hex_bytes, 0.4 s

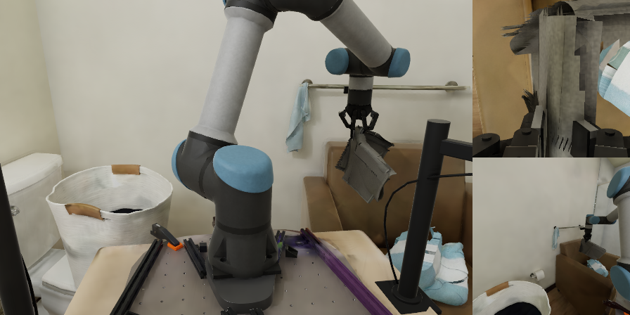R 409 288 1126, 3 100 1, 98 -3 -21, 11. Camera 450, 0 31 95, 100 0 0

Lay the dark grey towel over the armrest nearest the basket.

7F36A0CB55E180380FFFD
